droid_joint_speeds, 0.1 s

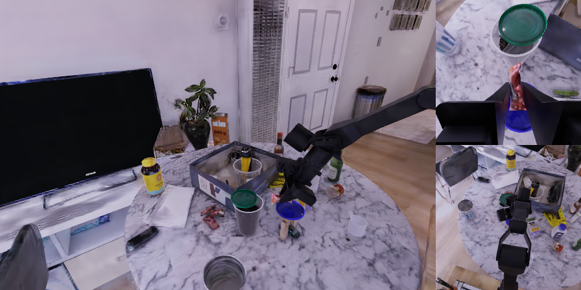R joints 8 107 68 -24 -20 -23, 415 121 145, 37 40 -84, 61 -78 -10, 16. Camera 171 609 582, 66 -62 -43, -70 -71 -5

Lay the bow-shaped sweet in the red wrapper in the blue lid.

[-0.19, -0.16, -0.38, 0.12, -0.19, -0.13, 0.87]
